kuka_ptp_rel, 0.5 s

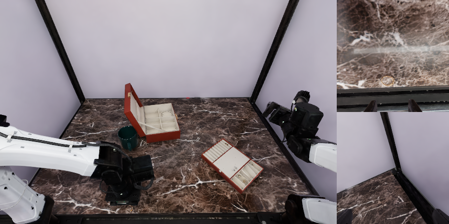R joints 0 59 26 23 15 18, 354 -463 223, 93 -31 -18, -35 -90 -25, 96. L joints -77 91 57 -55 -1 -77, 65 139 58, 1 -3 -100, 0 -100 3, 37. Camera -166 5 652, 76 0 -65, -1 -100 0

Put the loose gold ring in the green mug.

L: PTP_REL {A1 -0.17, A2 -0.12, A3 -0.08, A4 -0.03, A5 -0.28, A6 -0.15}
L: GRIP(36.7)
